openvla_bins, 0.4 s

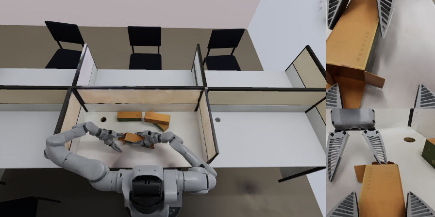R -223 242 1459, -83 11 54, 23 -83 52, 79. L -328 286 1471, 57 47 67, -6 84 -54, 119. Camera 1434, 3 -52 -85

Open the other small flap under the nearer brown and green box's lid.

128 128 128 128 128 128 85 126 106 104 128 129 128 254
